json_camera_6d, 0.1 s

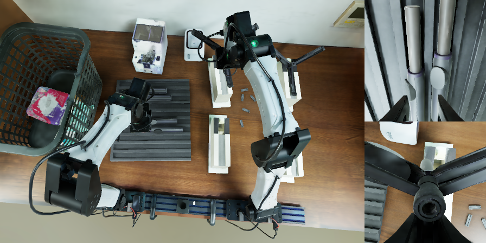R 150 -214 769, -9 -16 98, 99 -12 7, 19. L -137 7 841, 9 21 97, -2 -98 21, 24. Camera 897, 1 -30 -95
{"right": {"position": [0.150, -0.214, 0.769], "rotation": [-0.107, -0.979, -0.171, 0.990, -0.120, 0.070], "gripper": 0.019}, "left": {"position": [-0.137, 0.007, 0.841], "rotation": [-0.996, 0.039, 0.086, -0.020, -0.977, 0.211], "gripper": 0.024}}

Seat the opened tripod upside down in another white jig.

{"right": {"position": [0.162, -0.218, 0.791], "rotation": [-0.066, -0.987, -0.144, 0.997, -0.070, 0.024], "gripper": 0.000}, "left": {"position": [-0.147, 0.018, 0.856], "rotation": [-1.000, 0.026, 0.015, -0.022, -0.974, 0.226], "gripper": 0.024}}
